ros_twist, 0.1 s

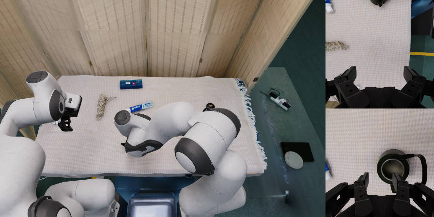R 357 115 125, 21 1 -98, -98 -1 -21, 45. L 333 372 325, 3 0 -100, -100 2 -3, 85. Camera -123 -46 1156, 54 -1 -84, 1 -100 2

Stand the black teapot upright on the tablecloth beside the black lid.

right_twist: {linear: {x: 0.000, y: 0.000, z: 0.000}, angular: {x: 0.00, y: 0.00, z: 0.00}}
right_gripper: {position: 0.045}
left_twist: {linear: {x: 0.000, y: 0.000, z: 0.000}, angular: {x: 0.00, y: 0.00, z: 0.00}}
left_gripper: {position: 0.085}
